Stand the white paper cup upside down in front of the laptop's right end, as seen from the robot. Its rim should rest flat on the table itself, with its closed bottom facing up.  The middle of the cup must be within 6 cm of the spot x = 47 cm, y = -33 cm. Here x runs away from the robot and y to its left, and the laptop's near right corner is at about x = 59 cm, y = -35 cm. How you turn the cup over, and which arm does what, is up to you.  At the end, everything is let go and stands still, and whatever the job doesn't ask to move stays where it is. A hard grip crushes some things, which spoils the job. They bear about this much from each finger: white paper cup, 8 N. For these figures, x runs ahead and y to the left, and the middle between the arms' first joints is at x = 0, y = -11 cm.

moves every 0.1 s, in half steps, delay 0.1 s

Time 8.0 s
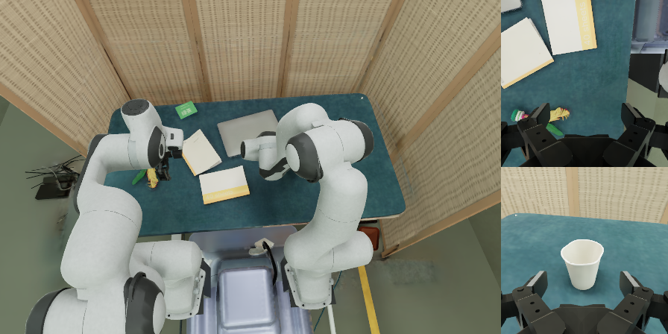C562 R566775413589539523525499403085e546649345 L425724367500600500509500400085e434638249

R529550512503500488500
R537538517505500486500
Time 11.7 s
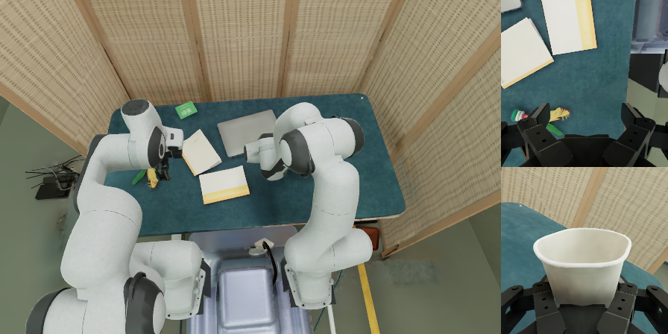C562 R572770417594526524533459415057e543651348 L425724367500600500509500400085e434638249

hold
R500498500455488488500
R500500500416476477500
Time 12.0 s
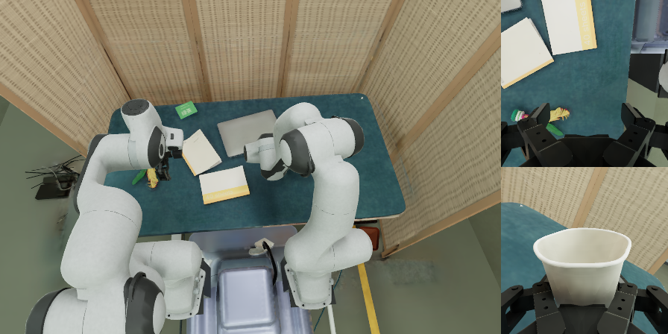C562 R572770417593526524534453419057e543651348 L425724367500600500509500400085e434638249

R500498502441484485500
R500498500441484483500
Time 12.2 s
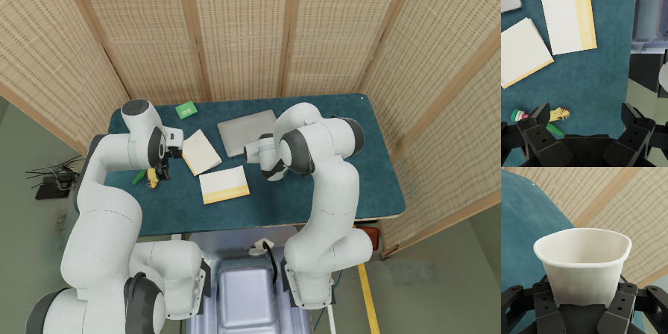C562 R572770417593526525536429439057e543651348 L425724367500600500509500400085e434638249

R502500500416478477500
R500498500445486485500
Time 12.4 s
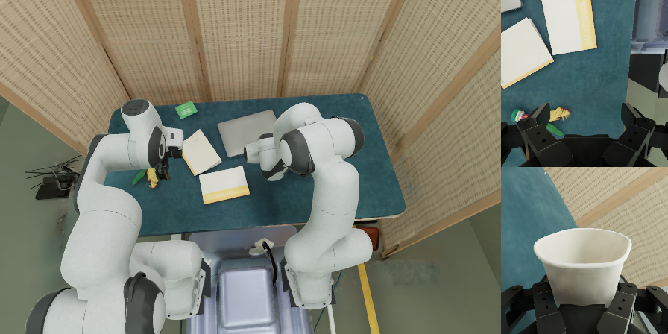C562 R572770417594525525533414462057e543651348 L425724367500600500509500400085e434638249

R500498502441484485500
R500500498414478477500
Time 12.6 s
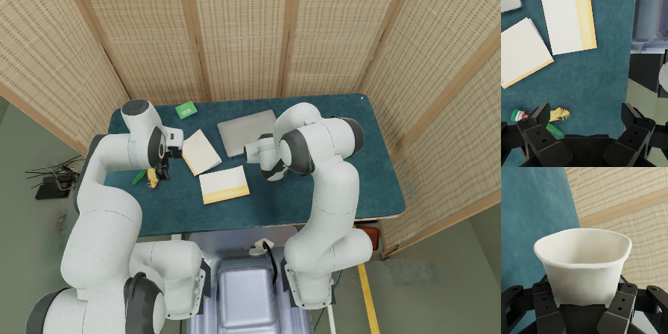C562 R572770417594525525528404491057e543651348 L425724367500600500509500400085e434638249

R502498500443486485500
R502498502441484485500
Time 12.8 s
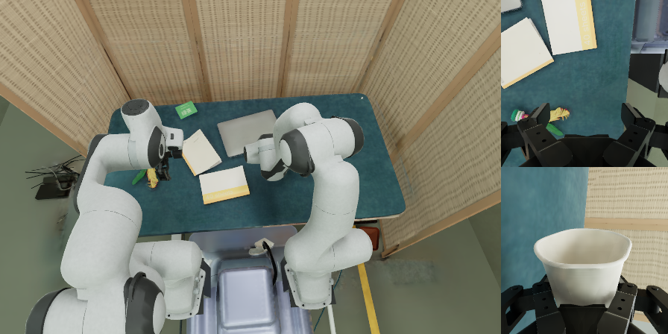C562 R572769417594525525522403513057e543651348 L425724367500600500509500400085e434638249

R500500500413478479500
R500500500443484485500
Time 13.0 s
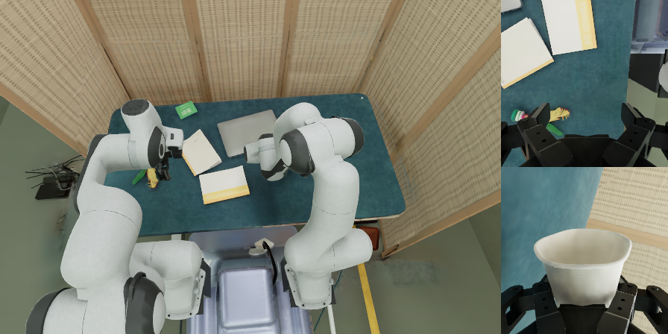C562 R572770417594525525511413548057e543651348 L425724367500600500509500400085e434638249

R500498500439484485500
R500500498414478477500
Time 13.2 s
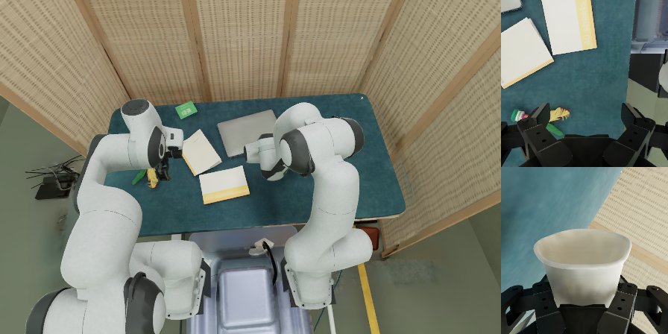C562 R572769418594525525506420559057e543651348 L425724367500600500509500400085e434638249

R500498500441486485500
R502498502439484485500
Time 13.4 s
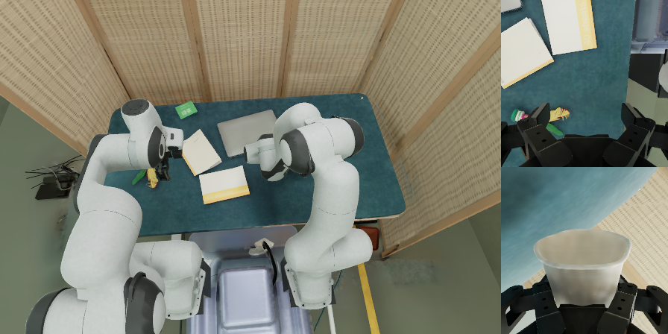C562 R572769418594525525494442581057e543651348 L425724367500600500509500400085e434638249

R502500498414478477500
R500498500443486485500
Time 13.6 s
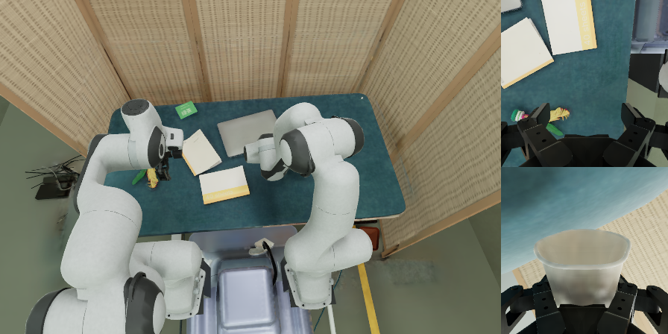C562 R572769418594525525486464592057e543651348 L425724367500600500509500400085e434638249

R500498502484496497500
hold
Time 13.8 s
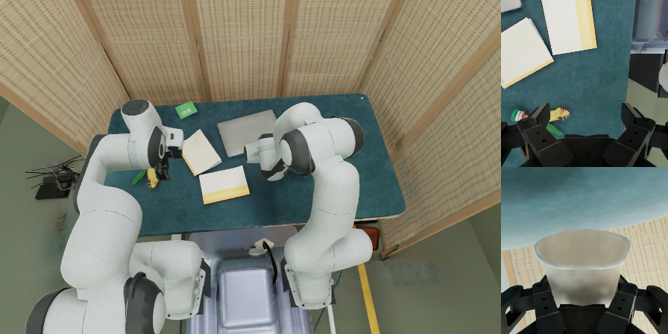C562 R572769418594525525480479596057e543651348 L425724367500600500509500400085e434638249

hold
hold
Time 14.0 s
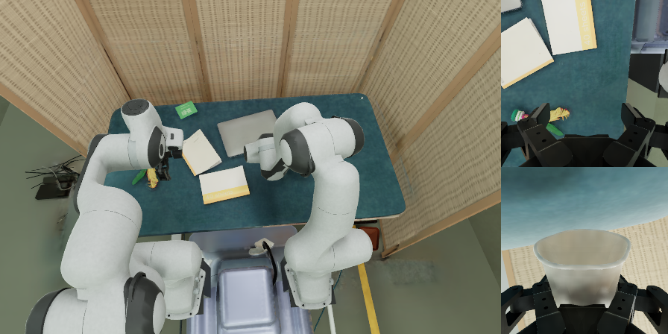C562 R572769418594525525480479596057e543651348 L425724367500600500509500400085e434638249

hold
R474502494494498499500
R449506490486496499500
R433520486478496498500
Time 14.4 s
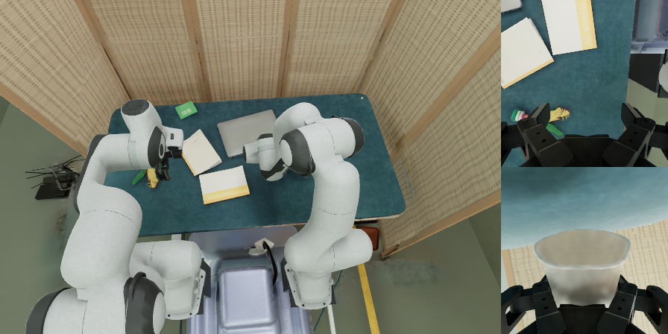C562 R569770417593526525479483596057e543651348 L425724367500600500509500400085e434638249

R439532489474494496500
R466528495484498497500
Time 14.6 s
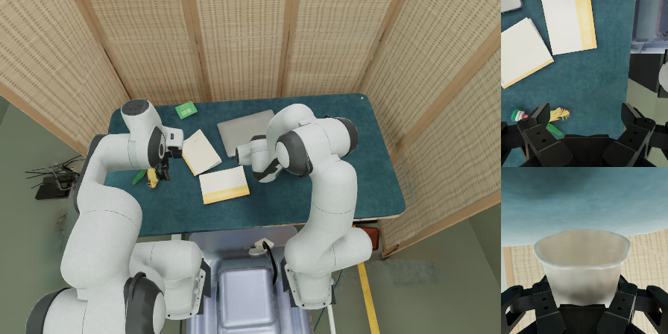C562 R561772416593528525476492597057e540653348 L425724367500600500509500400085e434638249

R486526497490500497500
R492532499490498499500
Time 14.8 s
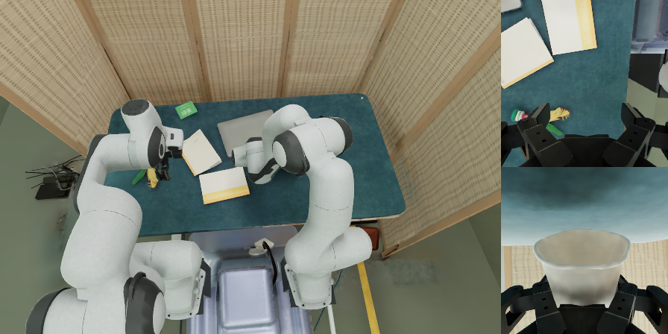C562 R558775415593528524475498597057e538656351 L425724367500600500509500400085e434638249

R488536499494498499500
R488528499
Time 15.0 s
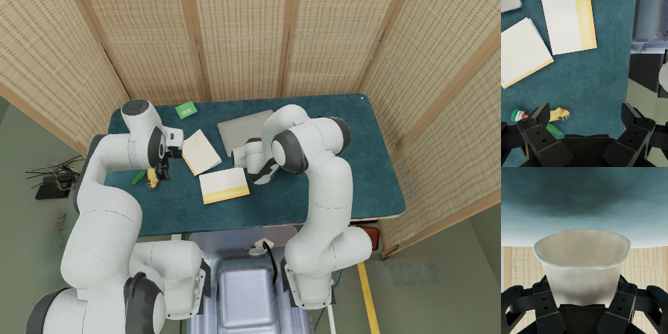C562 R557779415593529524475500597057e538657352 L425724367500600500509500400085e434638249

R484512499
R480510496
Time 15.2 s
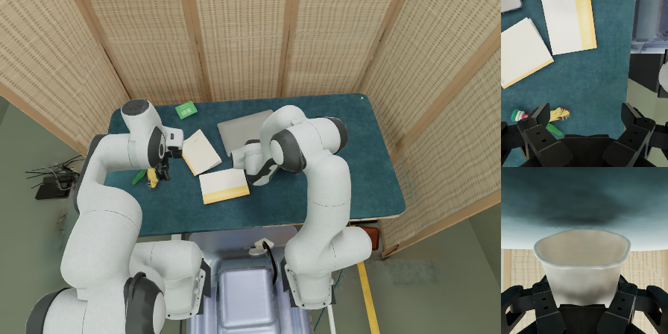C562 R556781415593529525474500597057e537659354 L425724367500600500509500400085e434638249

R478508494
R480506494
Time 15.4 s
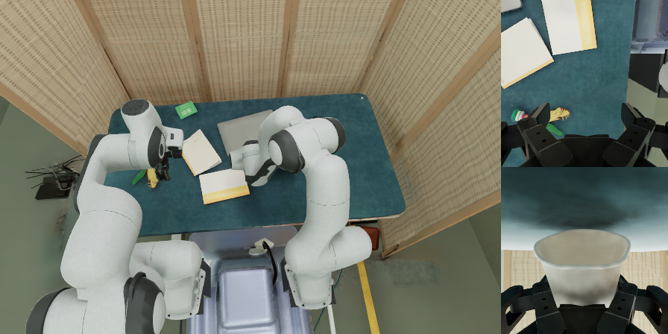C562 R554782414592529525474500597057e536660354 L425724367500600500509500400085e434638249

R486506495
R490504497
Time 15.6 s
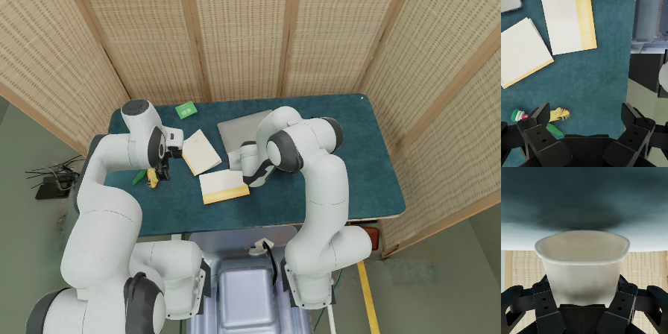C562 R552782414593529525474500597057e535661354 L425724367500600500509500400085e434638249

R490506497
R488508497
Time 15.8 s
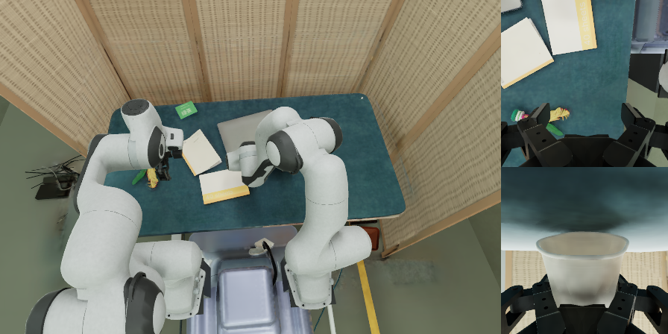C562 R551783414593529525474500597057e534661355 L425724367500600500509500400085e434638249

R486508495
R490506497
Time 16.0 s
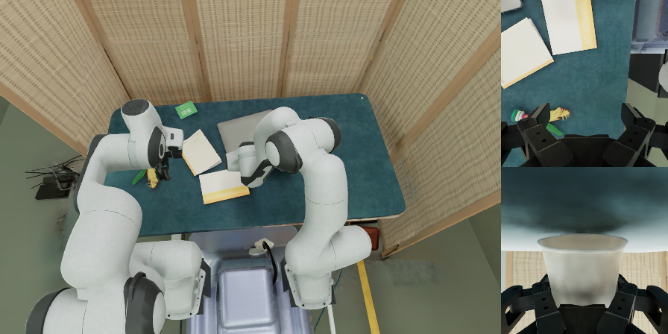C562 R550783413593529525474500597057e534661355 L425724367500600500509500400085e434638249

R498504498
hold
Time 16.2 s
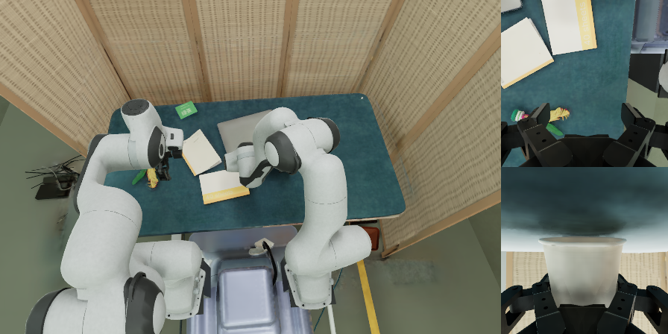C562 R549783413593529525474500597057e533662355 L425724367500600500509500400085e434638249

hold
R500502500500502500528
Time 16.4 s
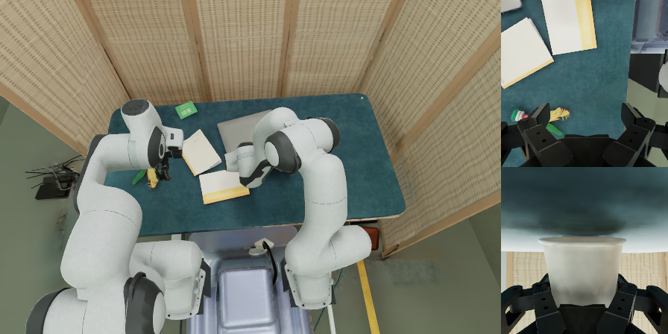C562 R549783413593529525474500597057e533662355 L425724367500600500509500400085e434638249

R498502498500502500528
R488496497500500500525
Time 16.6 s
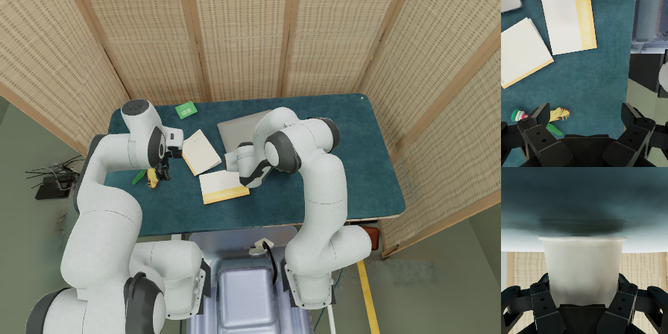C562 R549784413593529524475500597065e533662355 L425724367500600500509500400085e434638249

R480488494500500500515
R459466489500500500506
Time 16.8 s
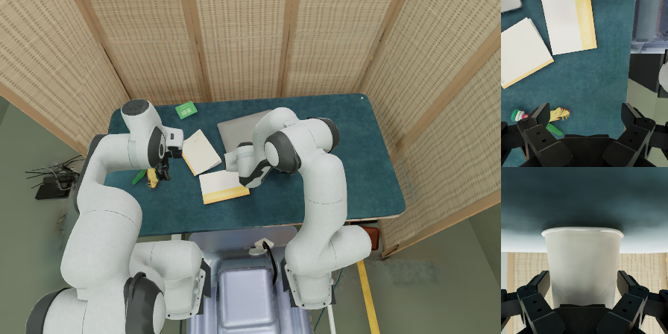C562 R548784413593529524475500597082e533662355 L425724367500600500509500400085e434638249

R445448485
R439436483
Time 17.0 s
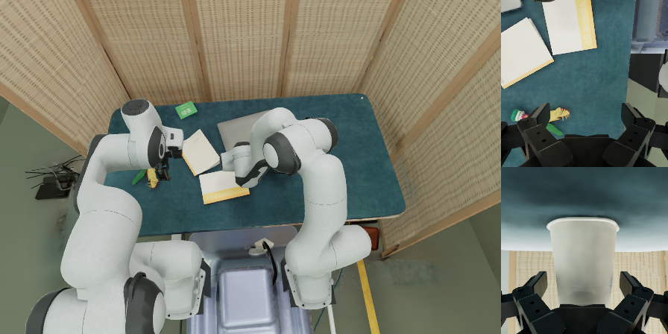C562 R544780412593529524475500597085e532660353 L425724367500600500509500400085e434638249

R447436484
R457438486
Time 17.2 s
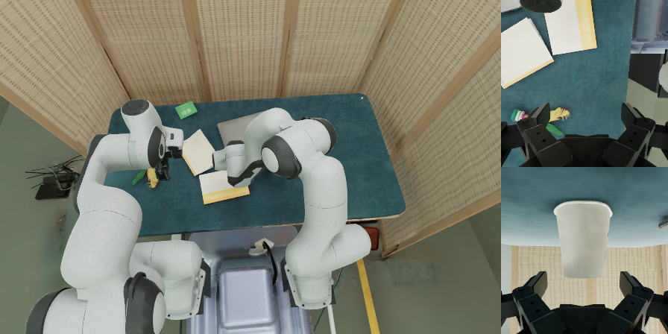C562 R537773410592529525474500597085e530657350 L425724367500600500509500400085e434638249

R459436489
R475462492
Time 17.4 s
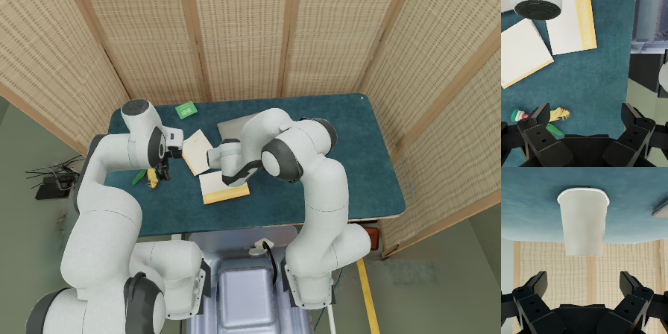C562 R533767409593529524475500597085e530654346 L425724367500600500509500400085e434638249

R492488497
R506506501
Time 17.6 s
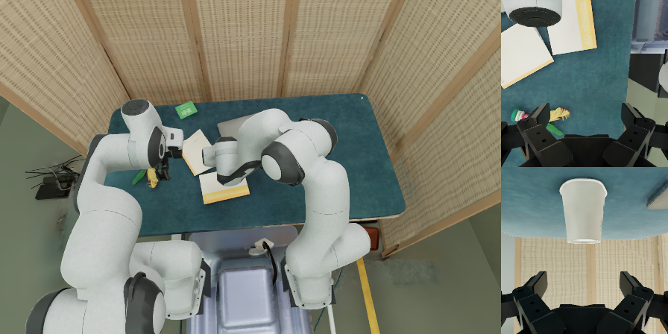C562 R530763408593529524475500597085e529653344 L425724367500600500509500400085e434638249

R504502502
hold
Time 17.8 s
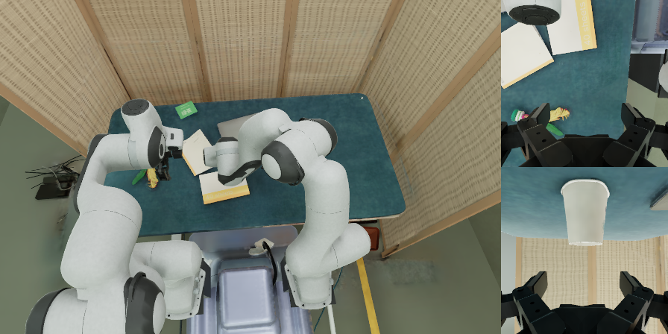C562 R531764408593529524475501597085e529653345 L425724367500600500509500400085e434638249

hold
hold
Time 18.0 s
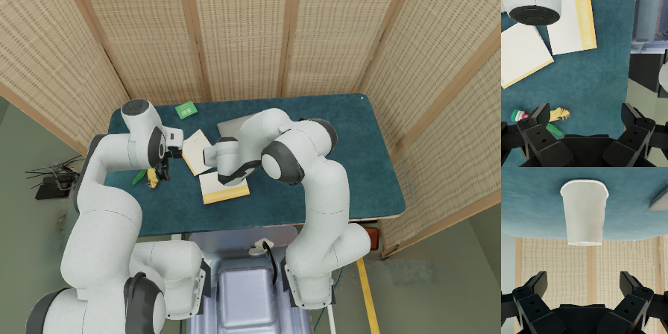C562 R531764408593529524475501597085e529653345 L425724367500600500509500400085e434638249

hold
hold
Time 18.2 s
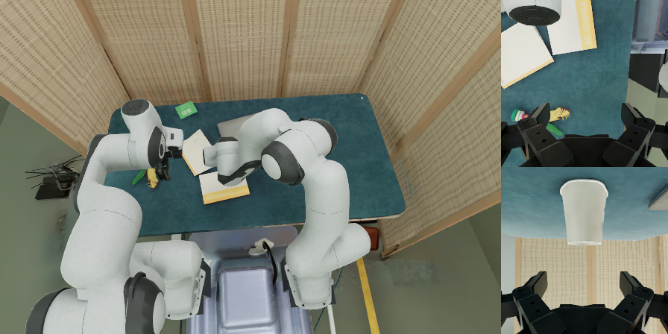C562 R530764408593529524475500597085e529653345 L425724367500600500509500400085e434638249

hold
hold
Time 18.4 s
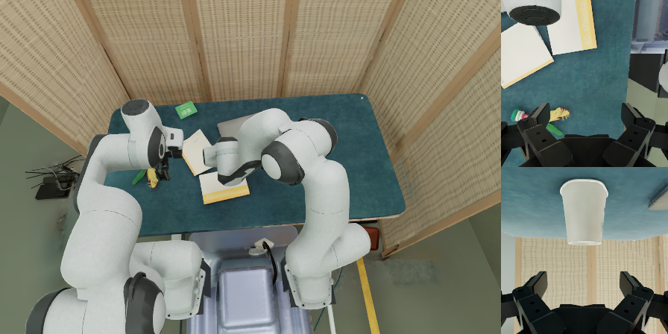C562 R531764408593529524475500597085e529653345 L425724367500600500509500400085e434638249

hold
hold
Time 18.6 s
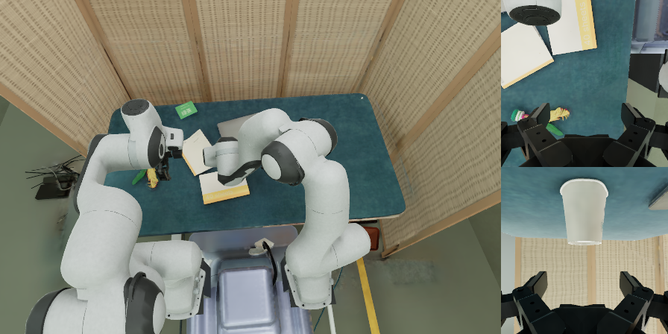C562 R531764408593529524475500597085e529653345 L425724367500600500509500400085e434638249

hold
hold
